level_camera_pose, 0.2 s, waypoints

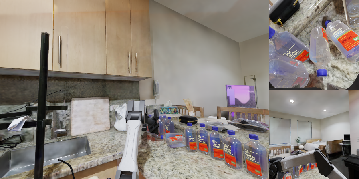R 171 288 897, 81 54 23, -8 50 -86, 57. Camera 376, 0 -6 100, 100 3 0
R543572474581554523492550414057

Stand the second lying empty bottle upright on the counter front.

R542579473581556519491544411058
